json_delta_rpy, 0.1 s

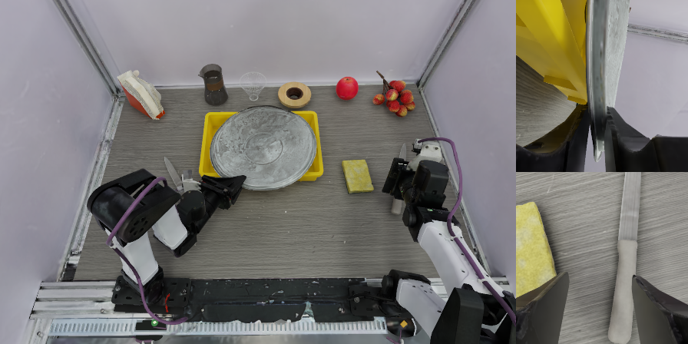R 306 -355 97, 83 -17 -53, -19 -98 1, 52. L 301 94 79, 89 -41 -19, 20 -2 98, 9. Camera -115 2 853, 50 5 -87, 5 -100 -3

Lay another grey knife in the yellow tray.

{"right": {"position": {"x": -1.1, "y": -1.7, "z": -0.5}, "rotation": {"roll": 0.1, "pitch": -0.1, "yaw": -0.4}, "grip": 0.61}, "left": {"grip": 0.00}}
